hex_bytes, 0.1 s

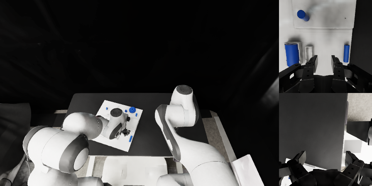R 183 819 403, 0 100 0, 0 0 -100, 85. L -155 1061 436, 0 100 1, 95 1 -30, 30. Camera 1132, -2 79 62, 100 2 0

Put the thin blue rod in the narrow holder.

800800800800800800004800875817800800800AFF
